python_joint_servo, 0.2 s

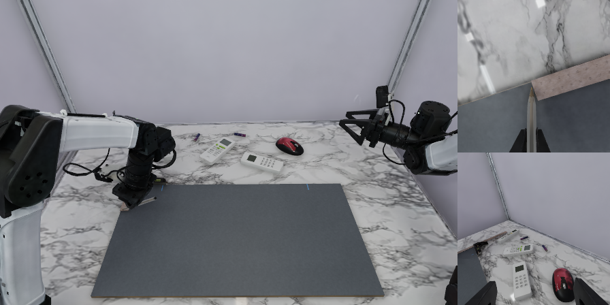R joints -5 108 49 59 -59 12, 453 -301 211, 60 80 1, 79 -59 -19, 67. L joints -28 115 81 -65 -18 -98, 321 286 54, 4 34 -94, 93 -35 -9, 7. Camera -186 36 656, 76 -2 -65, -3 -100 -1
right.servo_j([-0.093, 1.881, 0.863, 1.029, -1.028, 0.206])
right.gripper.move(0.067)
left.servo_j([-0.489, 2.011, 1.422, -1.129, -0.319, -1.717])
left.gripper.move(0.007)

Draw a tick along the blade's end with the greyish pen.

right.gripper.move(0.068)
left.servo_j([-0.498, 2.040, 1.428, -1.138, -0.322, -1.717])
left.gripper.move(0.000)
